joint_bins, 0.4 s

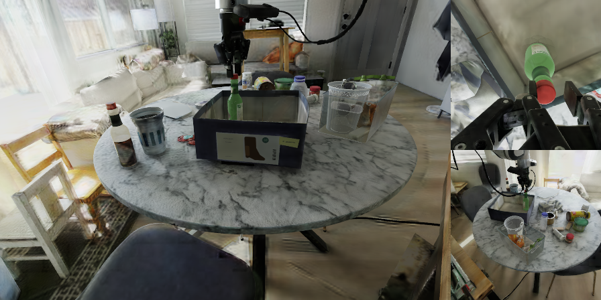R joints 6 35 -9 -80 6 116 -3, 720 -10 192, 0 0 -100, 3 100 0, 36. Camera 245 569 339, 59 -64 -49, -76 -65 -6

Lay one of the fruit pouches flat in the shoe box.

107 88 124 80 144 132 88 104
